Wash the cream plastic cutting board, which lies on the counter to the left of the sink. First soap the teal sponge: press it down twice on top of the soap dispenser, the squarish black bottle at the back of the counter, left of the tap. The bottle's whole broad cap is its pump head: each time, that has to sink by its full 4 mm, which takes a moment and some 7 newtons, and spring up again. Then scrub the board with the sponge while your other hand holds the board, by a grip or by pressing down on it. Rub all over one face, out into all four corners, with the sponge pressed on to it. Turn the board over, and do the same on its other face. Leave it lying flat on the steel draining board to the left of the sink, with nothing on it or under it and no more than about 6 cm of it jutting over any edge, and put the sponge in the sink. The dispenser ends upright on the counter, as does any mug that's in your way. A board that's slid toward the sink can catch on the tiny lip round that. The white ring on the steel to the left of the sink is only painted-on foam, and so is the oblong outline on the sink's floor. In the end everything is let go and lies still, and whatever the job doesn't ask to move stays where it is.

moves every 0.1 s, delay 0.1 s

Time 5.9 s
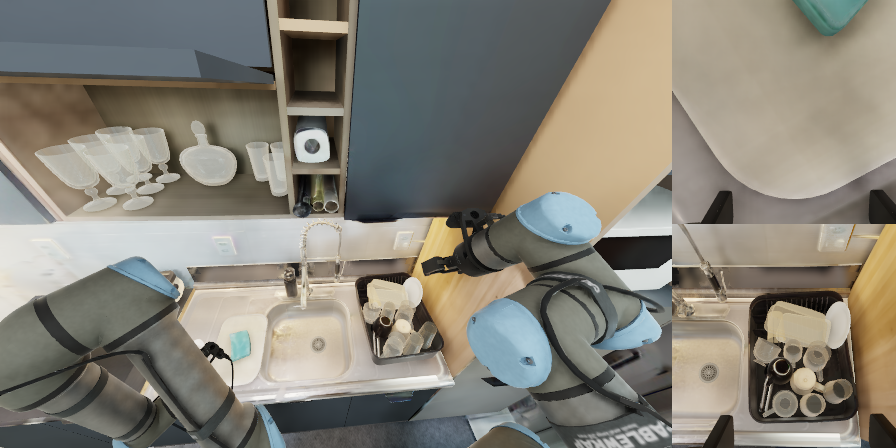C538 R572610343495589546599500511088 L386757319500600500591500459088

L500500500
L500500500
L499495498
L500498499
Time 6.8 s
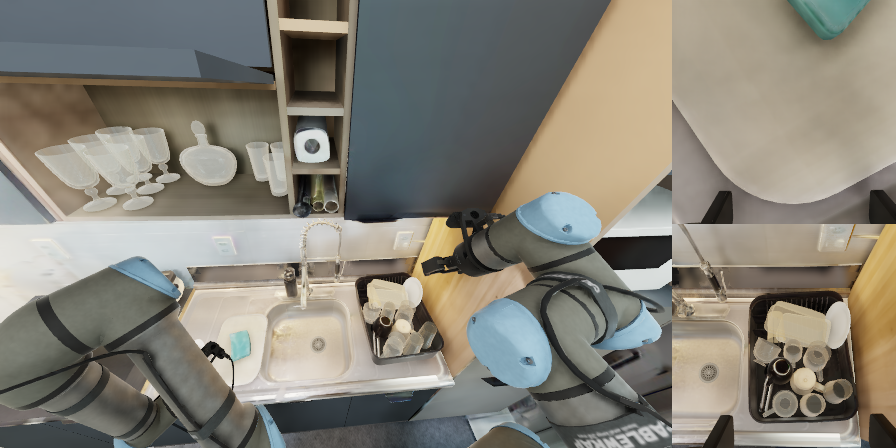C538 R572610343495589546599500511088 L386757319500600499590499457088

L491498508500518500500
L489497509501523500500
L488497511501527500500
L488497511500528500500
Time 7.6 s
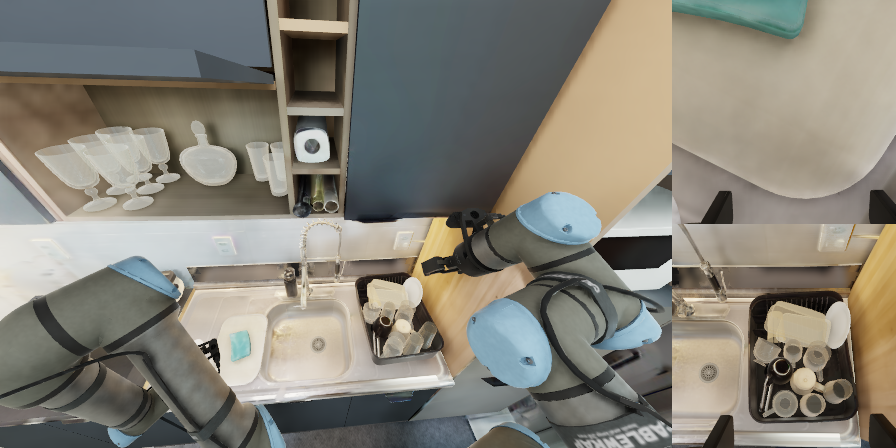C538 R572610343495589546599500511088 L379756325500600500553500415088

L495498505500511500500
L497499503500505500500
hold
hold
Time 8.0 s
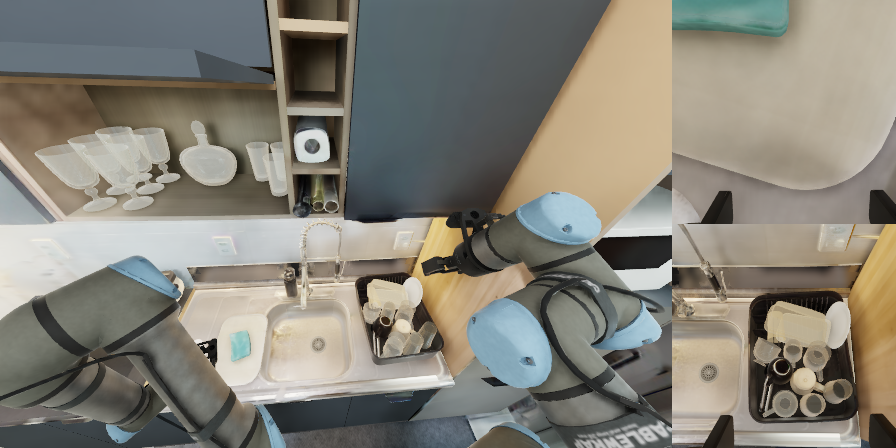C538 R572610343495589546599500511088 L377755327500600500542500409088

hold
hold
L501506500
L501512500
L501511500
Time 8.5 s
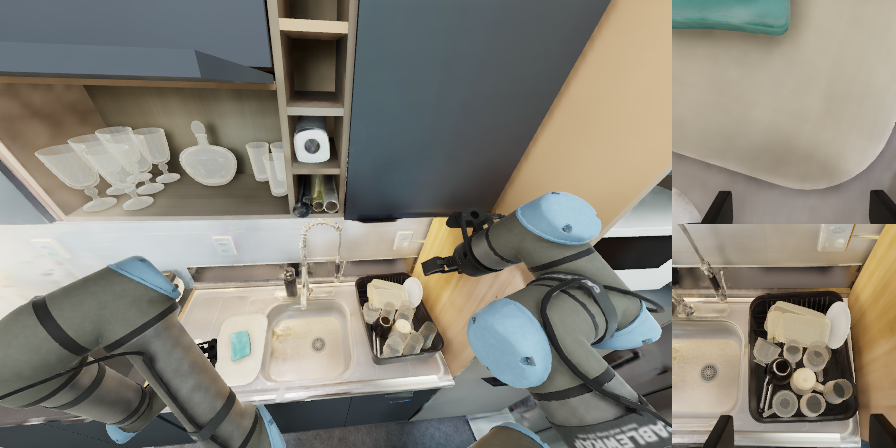C538 R572610343495589546599500511088 L377756327500600500542500409088

L501507501
L502504501
L504504502
L505502502
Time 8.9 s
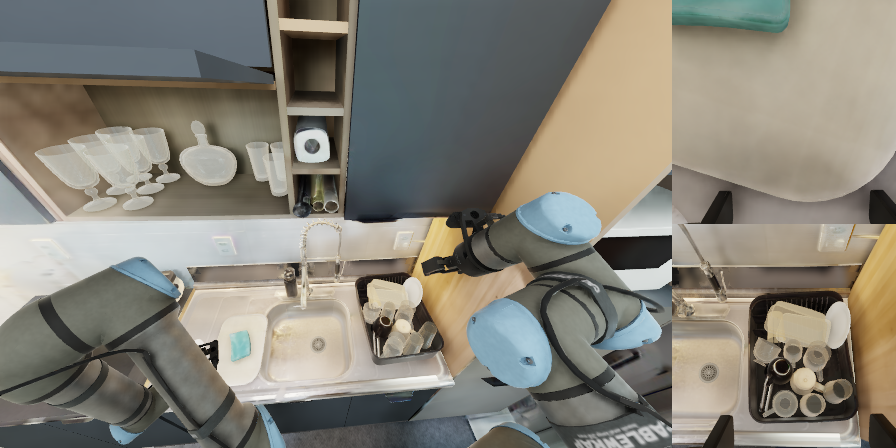C538 R572610343495589546599500511088 L377759327500600500542500409088

L508501502500494500500
L512500501500487500500
L515500499500482500500
L516500499500482500500
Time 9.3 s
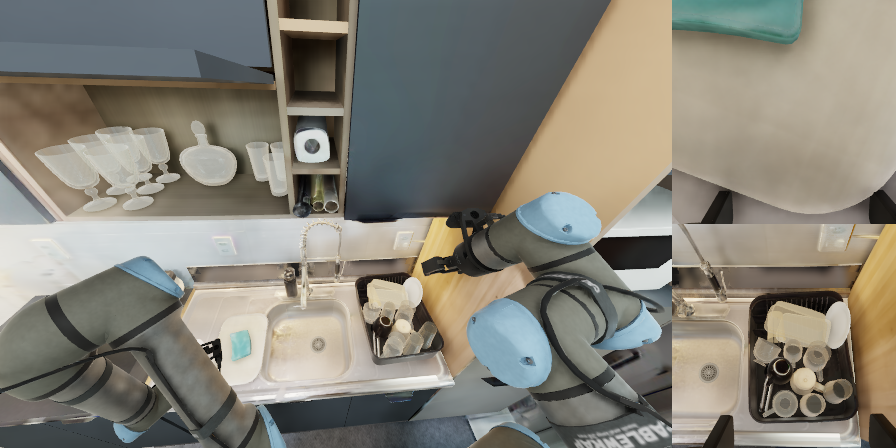C538 R572610343495589546599500511087 L380759327500600500551500414088

L514500499500483500500
L514500499500484500500
L514499497500485500500
L515499497500485500500
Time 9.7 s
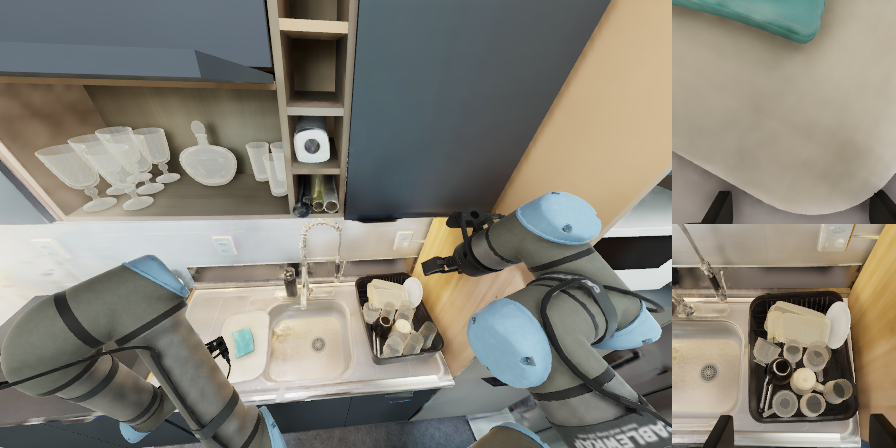C538 R572610343495589546599500511087 L385759327500600500568500427088

L515499497500485500500
L515500497500485500500
L515500497500486500500
L515499496500486500500
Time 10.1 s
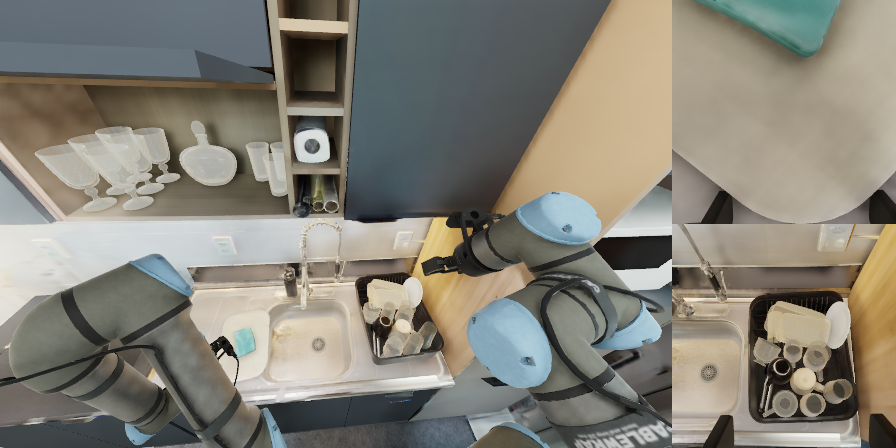C538 R572610343495589546599500511087 L391759326500600500581500441088

L515499496500486500500
L515499496499486500500
L514500497500487500500
L515500497500487500500
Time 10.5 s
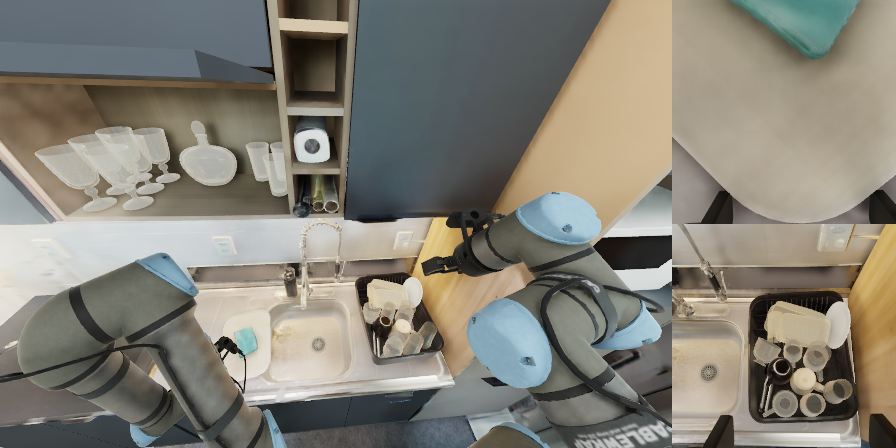C538 R572610343495589546599500511087 L396759324500600500590500456088

L515500498500487500500
L517500498499487500500
L516500498500488500500
L516500499500488500500
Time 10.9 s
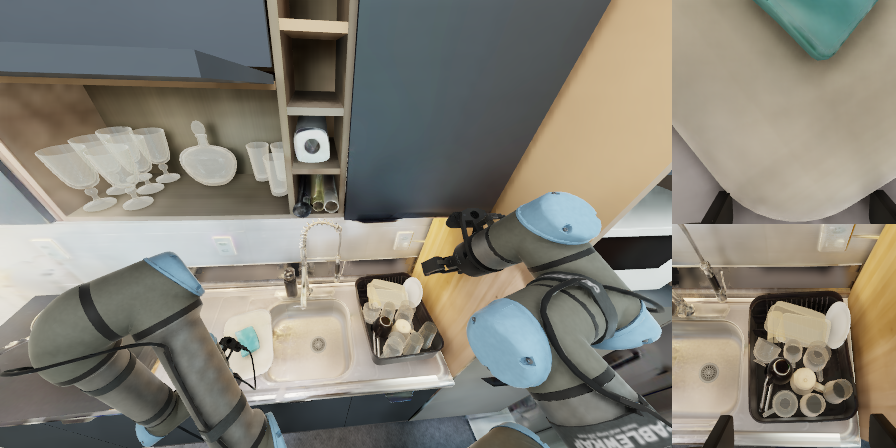C538 R572610343495589546599500511087 L401759324500600500596500471088

L515500500500488500500
L516500501499488500500
L516500501500488500500
L516500503500488500500
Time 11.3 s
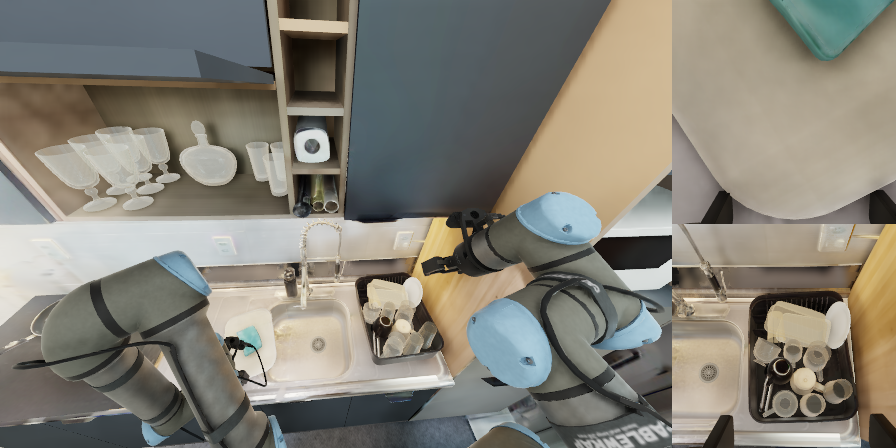C538 R572610343495589546599500511087 L407759324500600500599500486088

L515500504500489500500
L516500504500489500500
L514500506500490500500
L514499507500490500500
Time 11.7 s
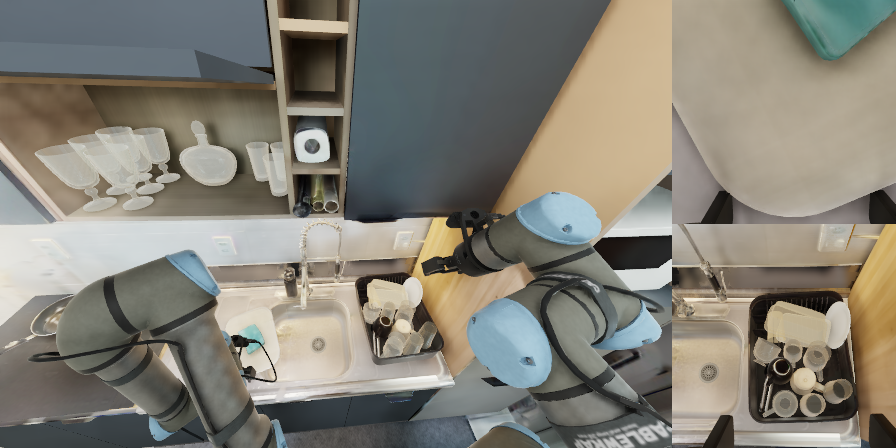C538 R572610343495589546599500511087 L412759325500600500600500501088

L514500509500490500500
L513499509500490500500
L512500510500491500500
L512500510500491500500
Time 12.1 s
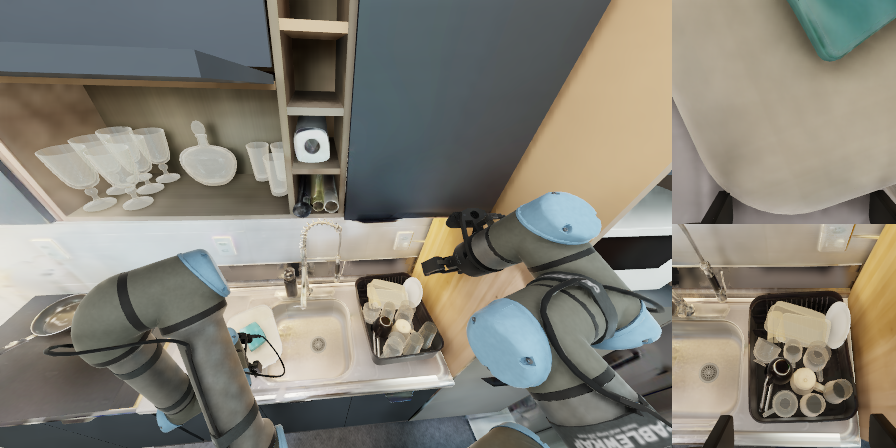C538 R572610343495589546599500511087 L417759328500600500599500514088

L512500512500491500500
L512499511500491500500
L511499512500492500500
L510499512500493500500
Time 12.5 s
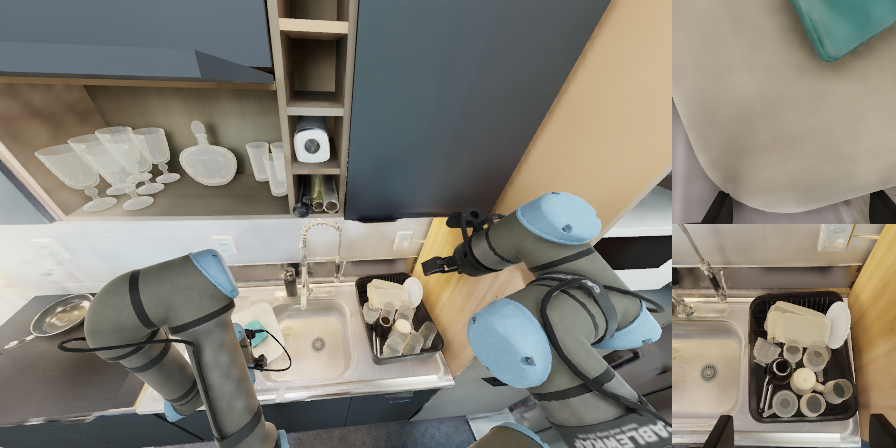C538 R572610343495589546599500511087 L421759332500600499597500525088

L510500514500493500500
L510500513500493500500
L510500514501493500500
L509500513500493500500
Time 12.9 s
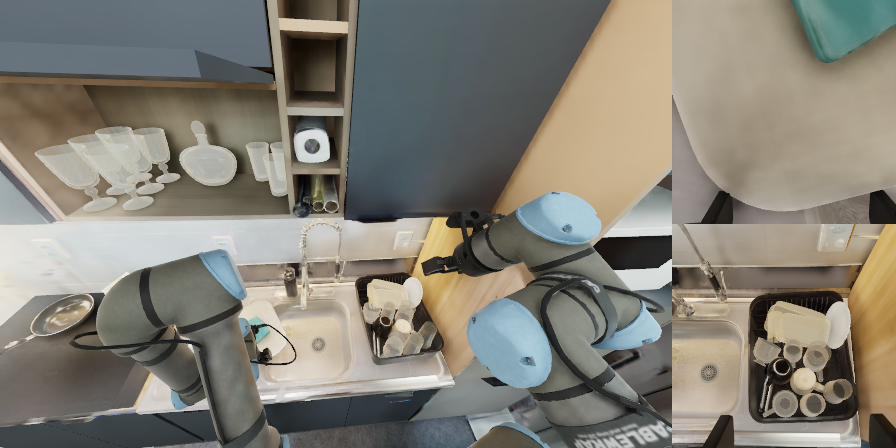C538 R572610343495589546599500511087 L424759336500600500594500533088

L509500514500494500500
L508500513500494500500
L505499509500496500500
L503494503
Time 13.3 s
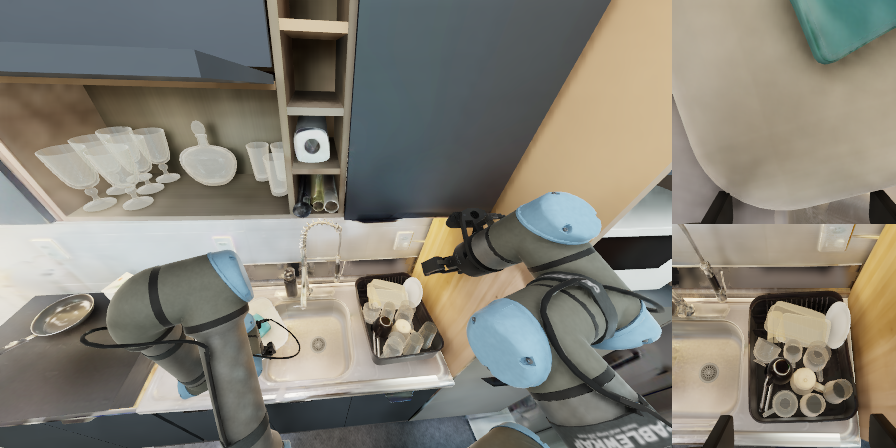C538 R572610343495589546599500511087 L427759341500600500591500541088

L502488499
L501483499
L502483498
L501483498
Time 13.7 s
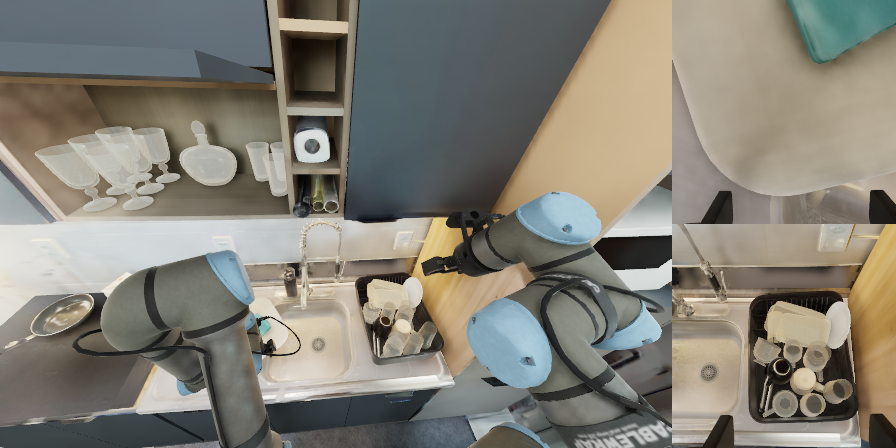C538 R572610343495589546599500511087 L428755341501600500591500542088

L502483498
L501483498
L501485498
L501491499
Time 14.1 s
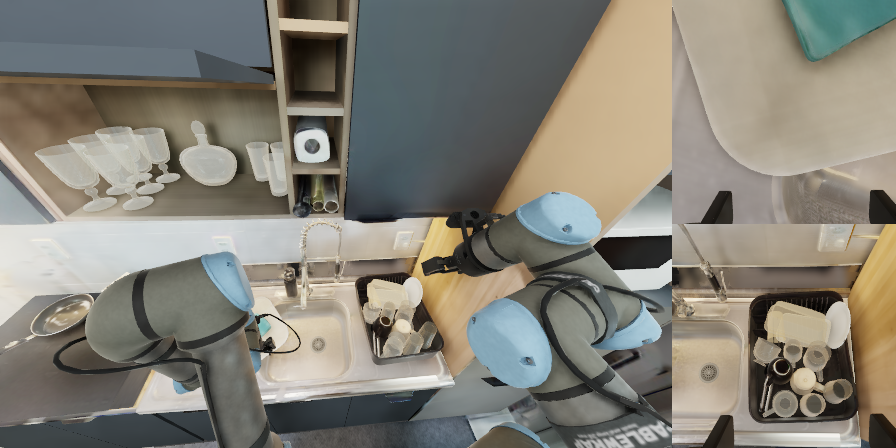C538 R572610343495589546599500511087 L428749340500600500591500542088

L500497500
hold
hold
L499501505500498501500
L493502519500493501500
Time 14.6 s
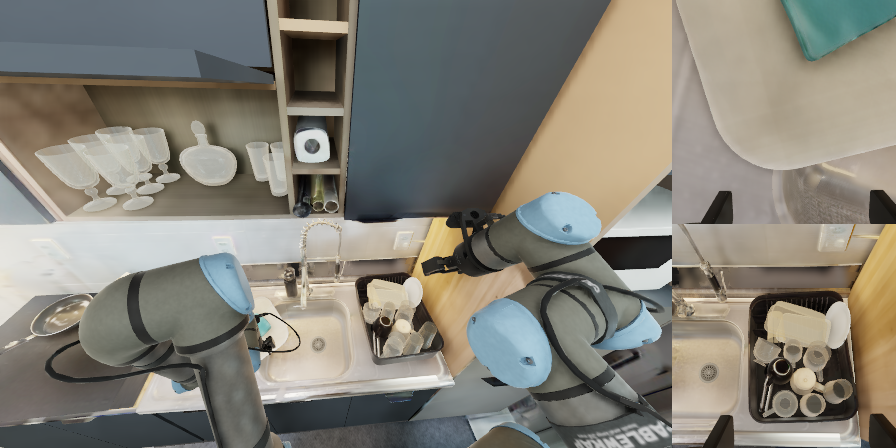C538 R572610343495589546599500511087 L428747341500600500591500542088

L487503538500486500500
L481503555500480500500
L479503564500476500500
L478502566500475500500
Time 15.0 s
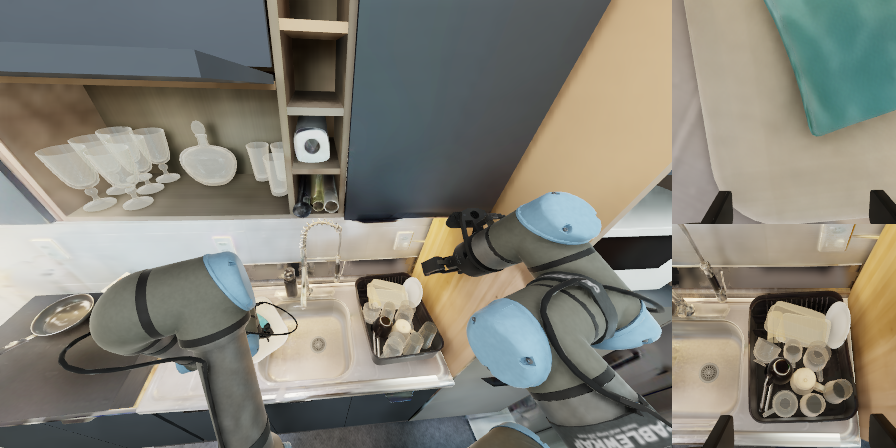C538 R572610343495589546599500511087 L423748355500600500582500558088

L480500560500477500500
L485499549500481500500
L491499531500487500500
L497500514500494499500
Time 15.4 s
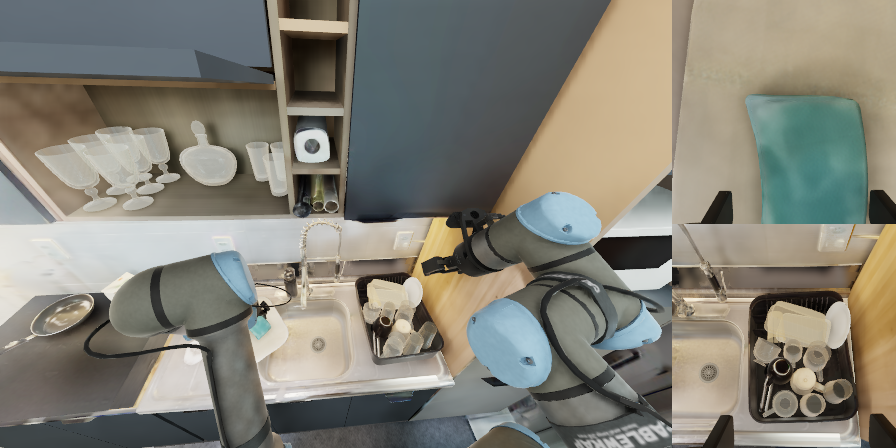C538 R572610343495589546599500511087 L416748376500600500563500578088

L500500503
hold
hold
hold
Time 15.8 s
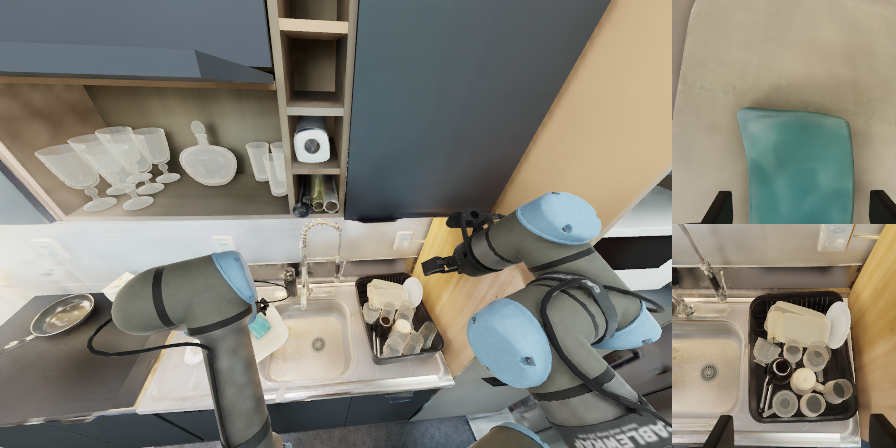C538 R572610343495589546599500511087 L415748378500600500560500580088

hold
L501505498
L501509496
L501512497
L501511498
L500510500
L500509500
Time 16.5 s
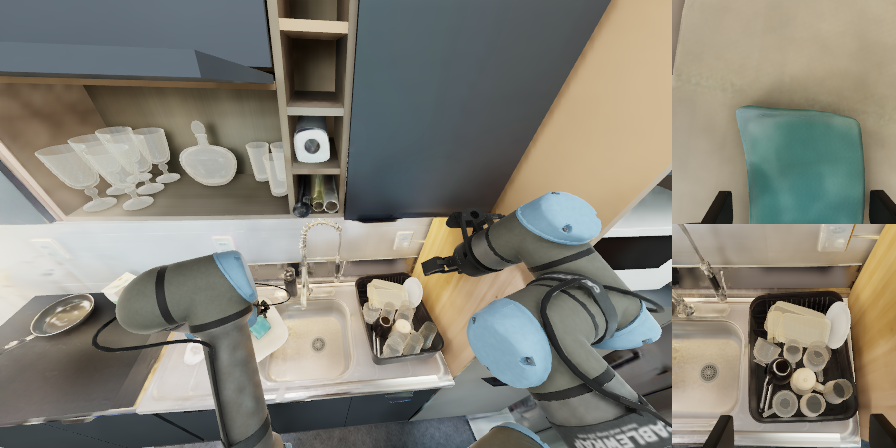C538 R572610343495589546599500511087 L416751377500600500560500580088

L500506500
L500503500
L500500500500500500460
L500500500500500500460
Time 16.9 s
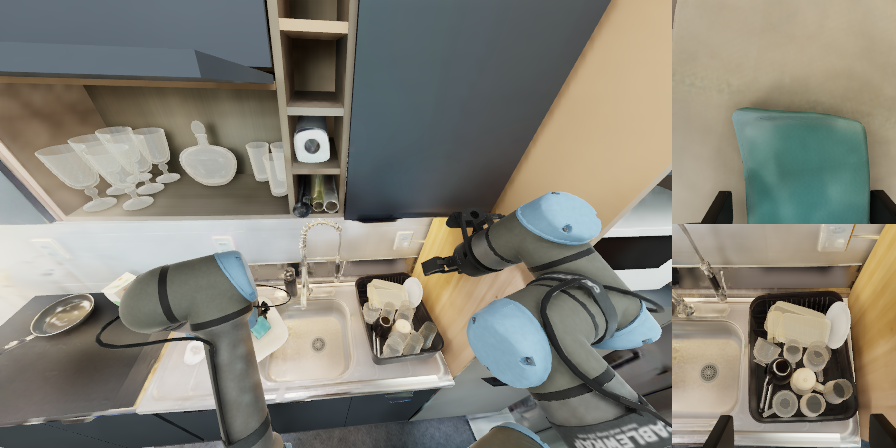C538 R572610343495589546599500511087 L416753377500600500560500580087

L500500500500500500460
L500500500500500500460
L500500500500500500460
L500500500500500500460
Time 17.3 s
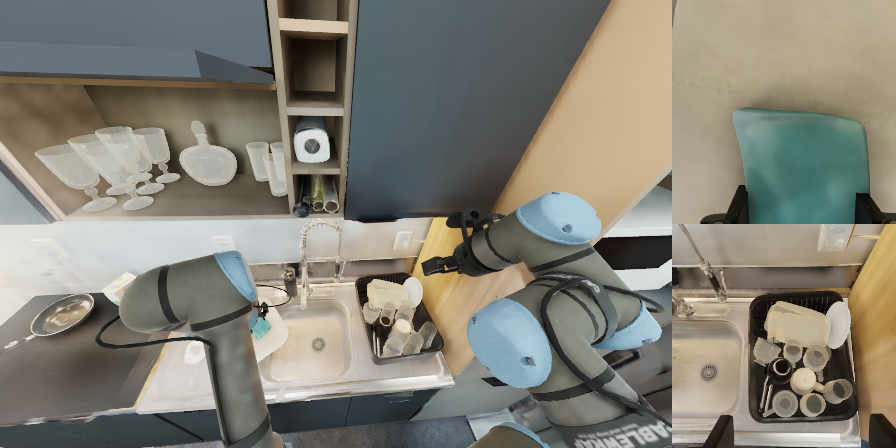C538 R572610343495589546599500511087 L416753377500600500560500580067

L500500500500500500460
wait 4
L500494500
L500488500
L500483500
L500482500
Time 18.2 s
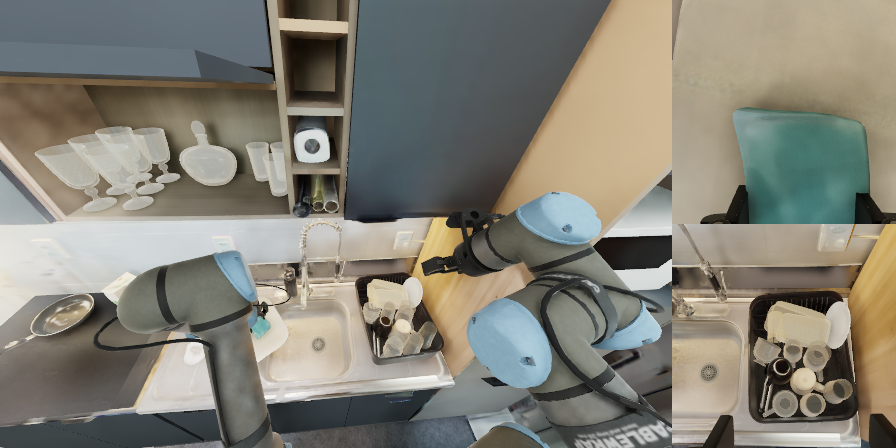C538 R572610343495589546599500511087 L416751377501600500560500580067

L500482500
L500482500
L500483500
L500485500
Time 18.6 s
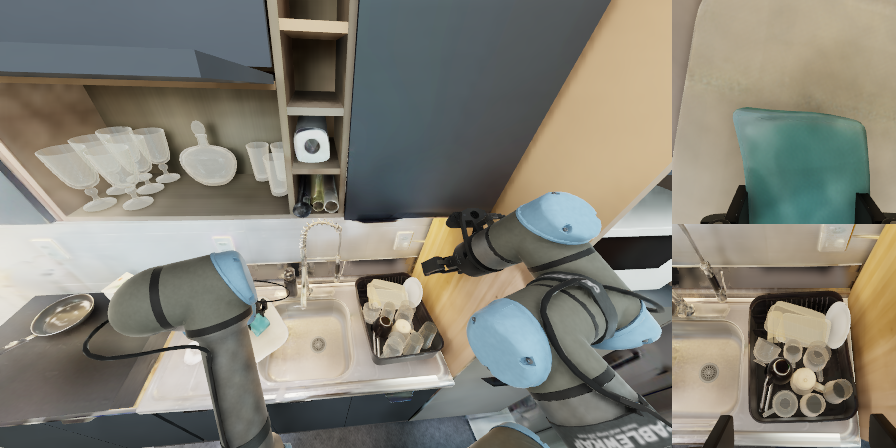C538 R572610343495589546599500511087 L416745377501600500560500580067

L500491500
L500496500
hold
hold
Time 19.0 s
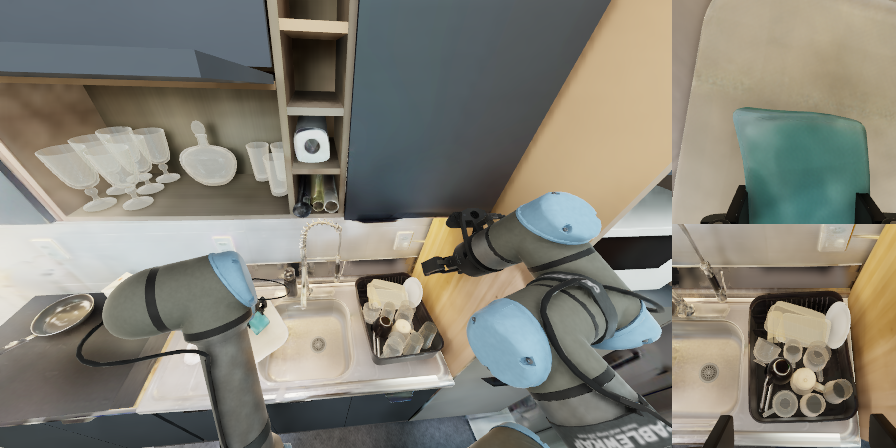C538 R572610343495589546599500511087 L416742377500600500560500580067

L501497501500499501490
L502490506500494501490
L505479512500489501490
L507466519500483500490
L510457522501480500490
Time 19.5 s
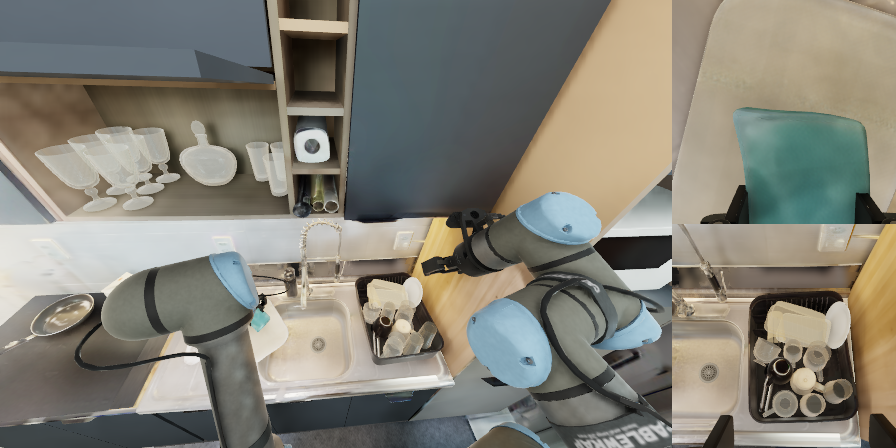C538 R572610343495589546599500511087 L416737379500600500553501585066

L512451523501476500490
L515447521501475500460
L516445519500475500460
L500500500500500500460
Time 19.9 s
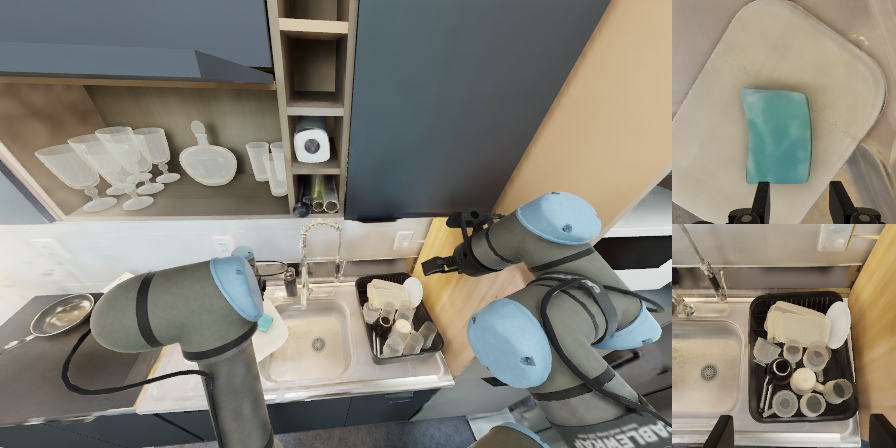C538 R572610343495589546599500511087 L421720387500600500526500597034

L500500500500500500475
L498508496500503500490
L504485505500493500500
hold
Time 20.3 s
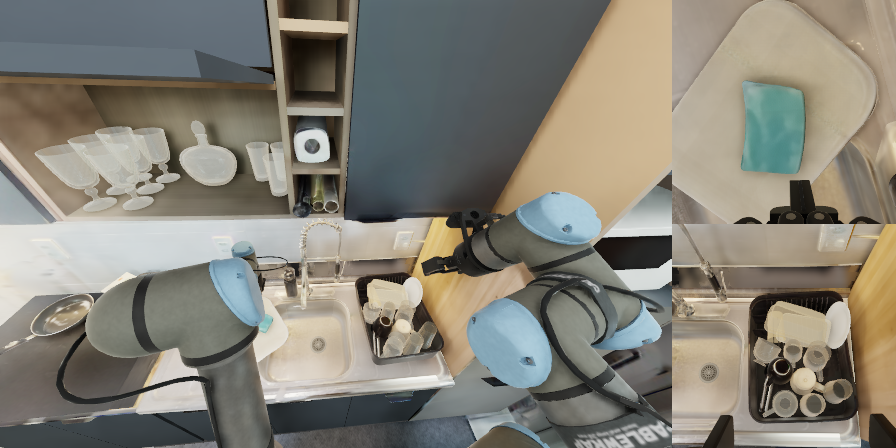C538 R572610343495589546599500511087 L421717387500600500522500598001

hold
hold
L500506500500500500540
L499512499500501500540
L498517498500501500540
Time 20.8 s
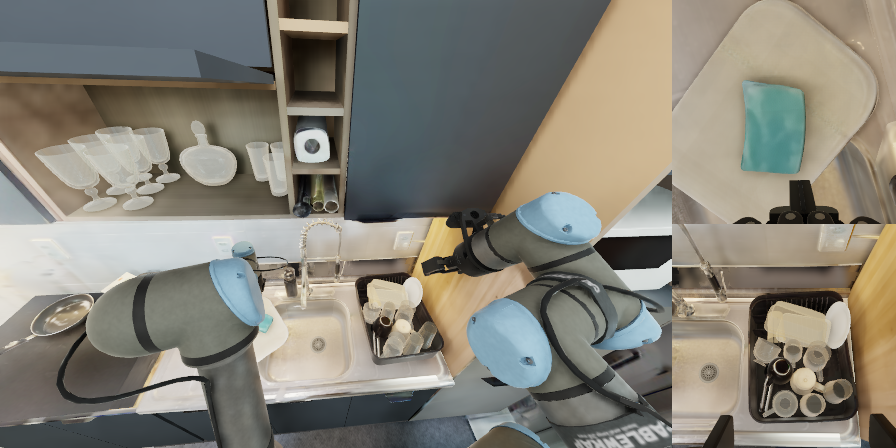C538 R572610343495589546599500511087 L421718387500600500522500598008

L497517496500501500540
L497517496500501500540
L498512497500501500540
L498512498500501500534
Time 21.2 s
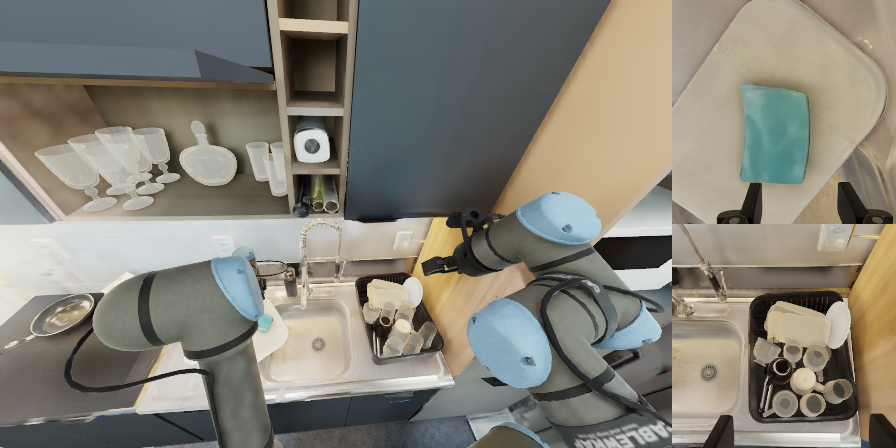C538 R572610343495589546599500511087 L420724387500600500523500597059

L498513497500501500522
L497517496499501500509
L497518496
L497518497499501500500
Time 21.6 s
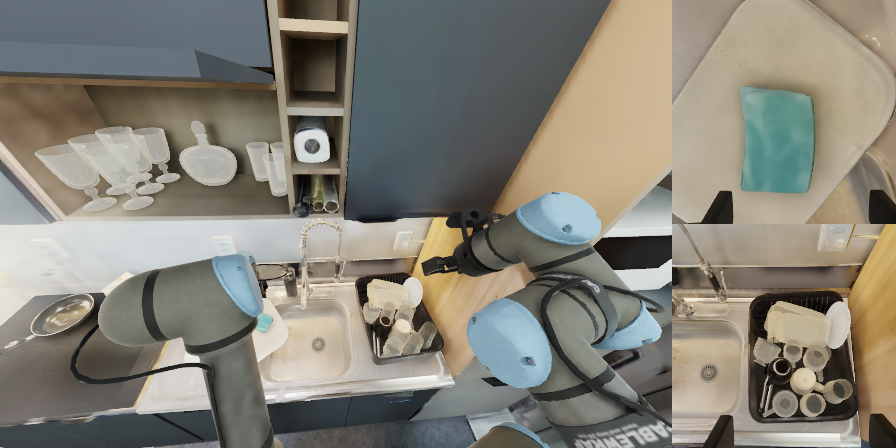C538 R572610343495589546599500511087 L420729386500600500524500597087

L498512498
L498512497
L497512497500501500500
L497515497
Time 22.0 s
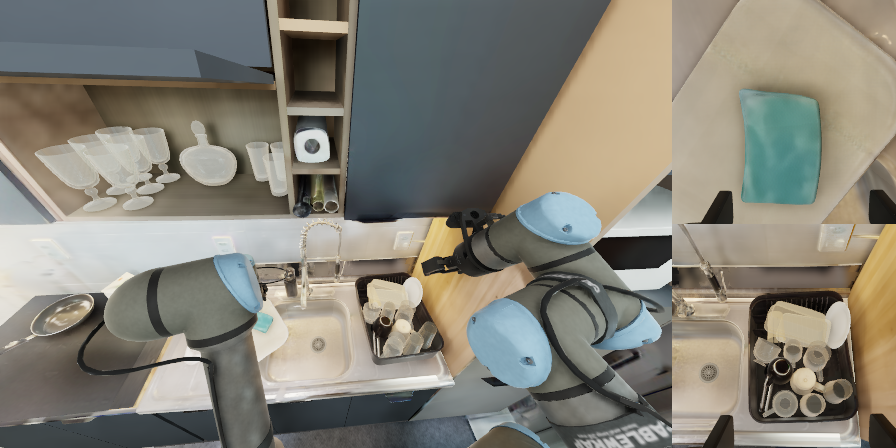C538 R572610343495589546599500511087 L419733385500600500525500597087

L498514497
L498513497
L498512497500501500500
L498510497
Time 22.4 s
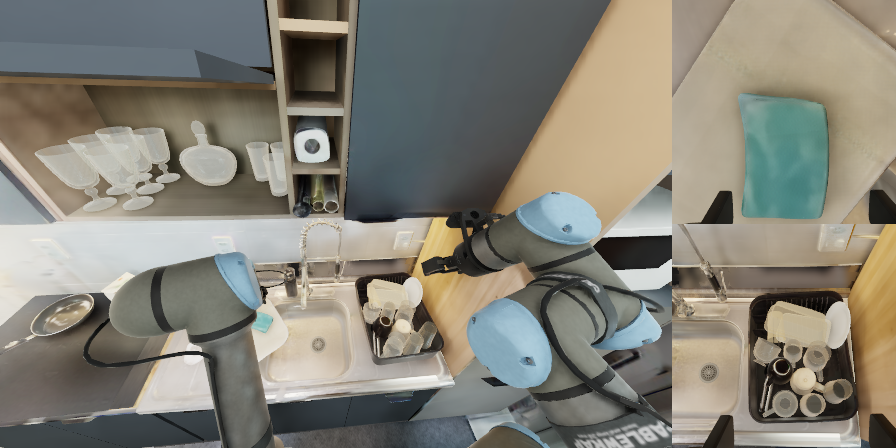C538 R572610343495589546599500511087 L418738384500600500526500597087

L499509497
L499509498
L499508498
L498508498
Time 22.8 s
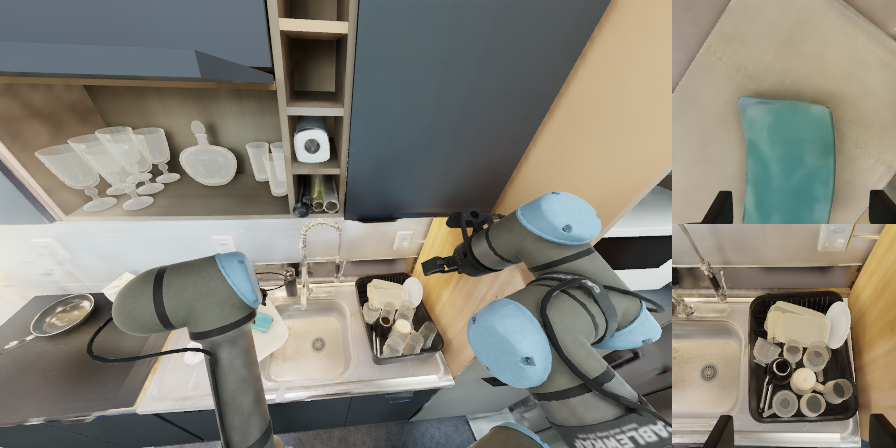C538 R572610343495589546599500511087 L418741384500600500527500596087

L498507498500501499500
L499507498
L500506498
L500505498
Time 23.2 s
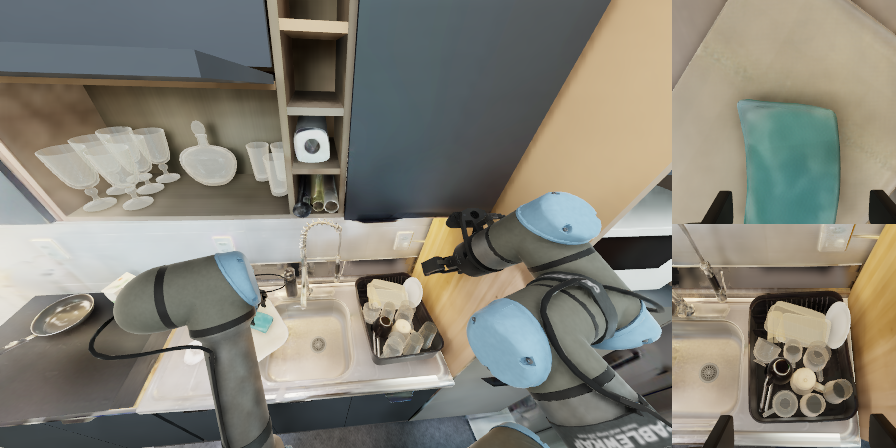C538 R572610343495589546599500511087 L417743383500600500528500596087

L499505499
L499505499
L499505499
L499503499
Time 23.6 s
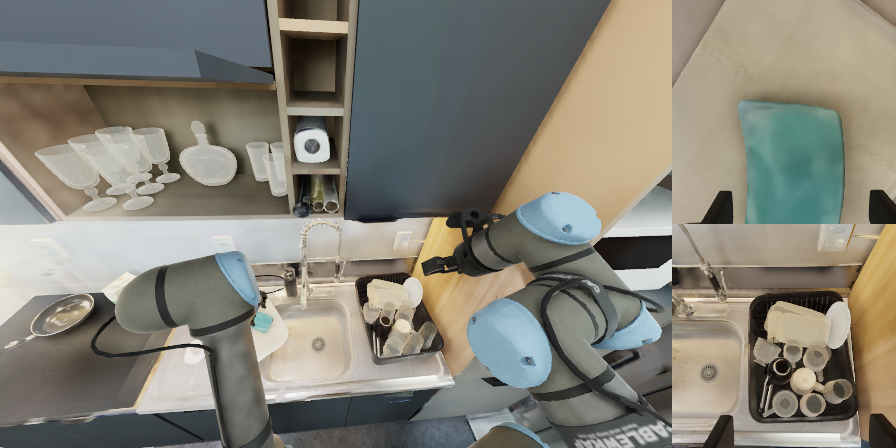C538 R572610343495589546599500511087 L417744383501600500528500596087

L499503499
L499504499
L500504499
L499504499
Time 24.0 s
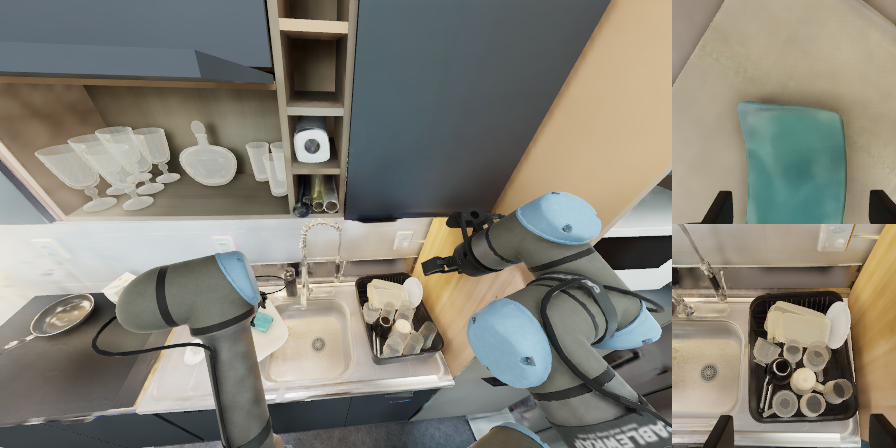C538 R572610343495589546599500511087 L417745383501600500528500596087

L499503499500501500500
L499504499
L500504499
L500504498
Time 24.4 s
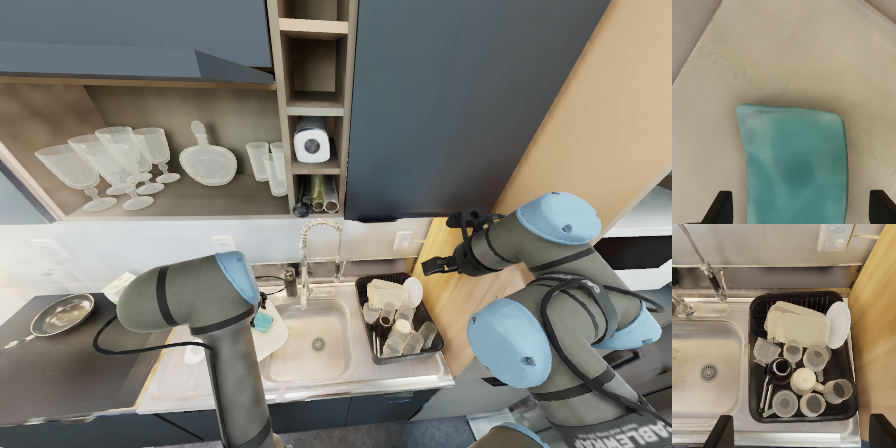C538 R572610343495589546599500511087 L417746383500600500528500596087

L500503499
L500502499
L500502499
hold
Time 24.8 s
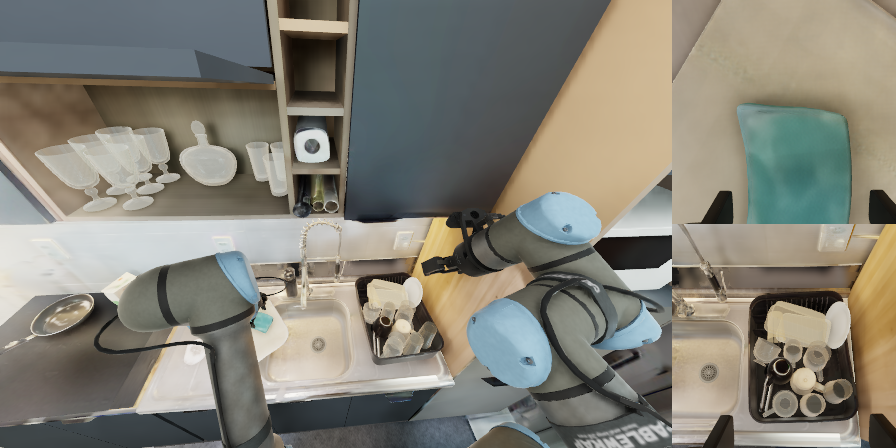C538 R572610343495589546599500511087 L417747382501600500528500596087

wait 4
L500505499
L501510499
L501513499
L501512500
L500510500
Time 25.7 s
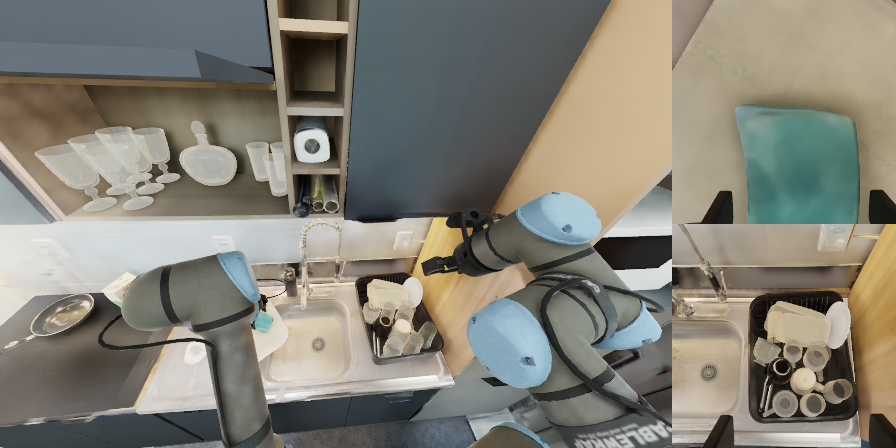C538 R572610343495589546599500511087 L417750382501600500528500596087

L500509501
L500506501
L500502501
L500500501500501501460
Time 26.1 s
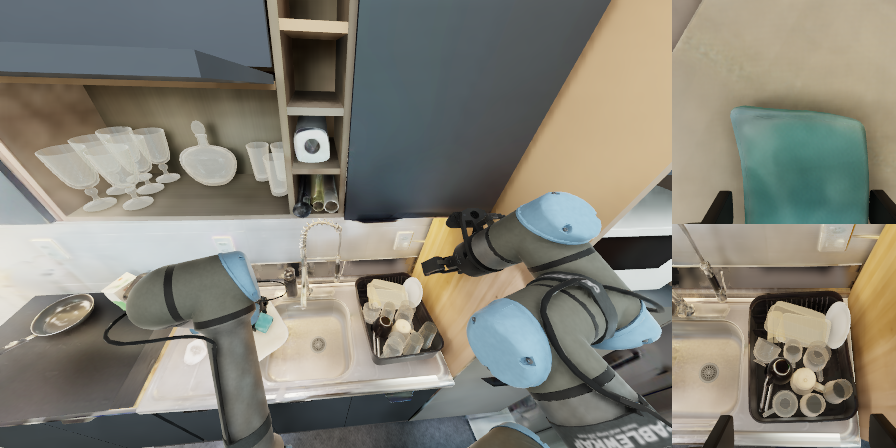C538 R572610343495589546599500511087 L417753382501600500528500596087

L500499501500501501460
L500499501500500500460
L501499501500500500460
L501499501500500500460
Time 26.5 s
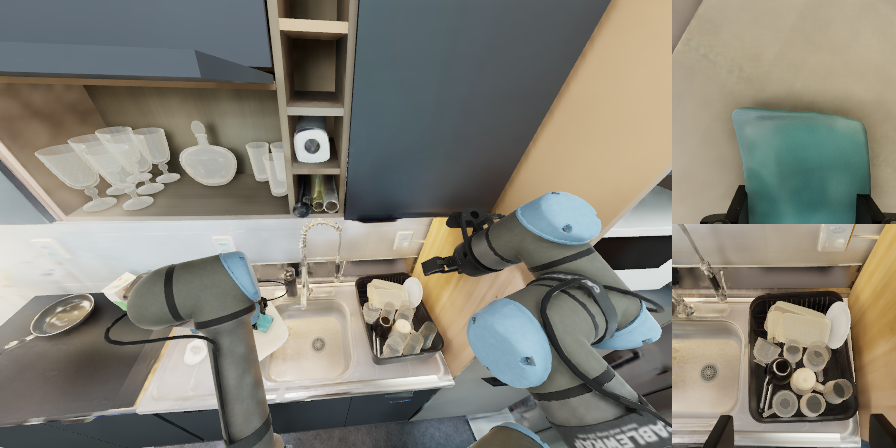C538 R572610343495589546599500511087 L417754382500600500529500596067

L500499500500500500460
L500499501500500500460
hold
hold
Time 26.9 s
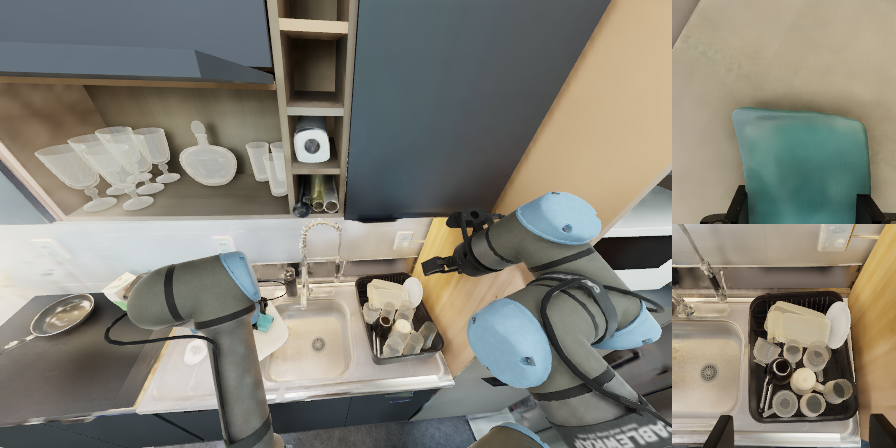C538 R572610343495589546599500511087 L417753382500600500529500596067

hold
hold
L500494500
L500488500
L500484500
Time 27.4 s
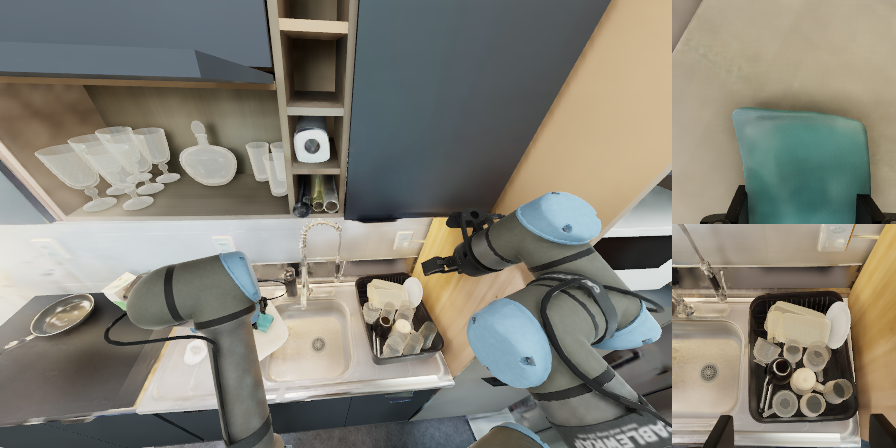C538 R572610343495589546599500511087 L417752382500600500529500596067

L500484499
L500484499
L500483499
L500484499
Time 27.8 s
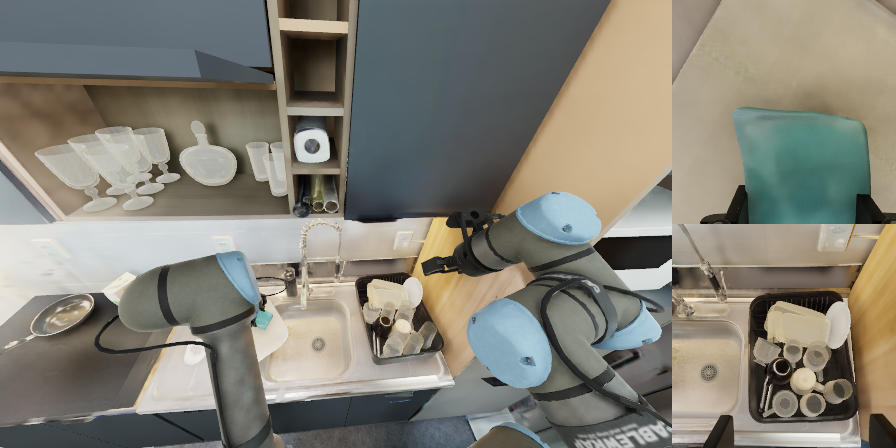C538 R572610343495589546599500511087 L417746382500600500529500596067

L500487499
L500493500
L500498500
hold
